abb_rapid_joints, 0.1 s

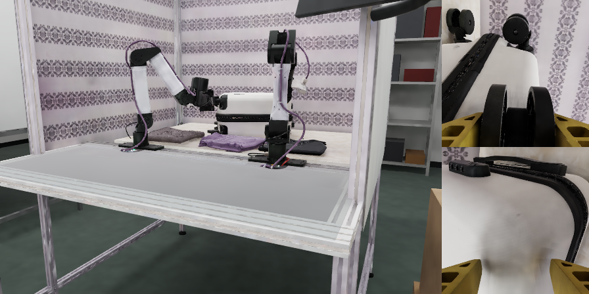R joints 11 93 80 -34 -10 80, 432 -186 202, 62 29 -73, -67 -30 -68, 50. L joints -44 86 30 47 -56 -102, 345 142 184, 98 17 -8, 7 8 99, 44. Camera -1213 -687 312, 88 44 -20, 45 -89 0
T_ROB_R: MoveAbsJ [10.9,92.7,79.7,-34.1,-9.6,80.1], vmax, fine, tool0;
T_ROB_R: g_MoveTo 50.1;
T_ROB_L: MoveAbsJ [-44.0,85.9,29.8,47.1,-55.5,-101.7], vmax, fine, tool0;
T_ROB_L: g_MoveTo 44.0;

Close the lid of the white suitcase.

T_ROB_R: MoveAbsJ [11.1,92.7,79.7,-34.1,-9.2,80.6], vmax, fine, tool0;
T_ROB_R: g_MoveTo 50.0;
T_ROB_L: MoveAbsJ [-42.5,85.5,29.3,47.7,-52.9,-101.0], vmax, fine, tool0;
T_ROB_L: g_MoveTo 36.3;
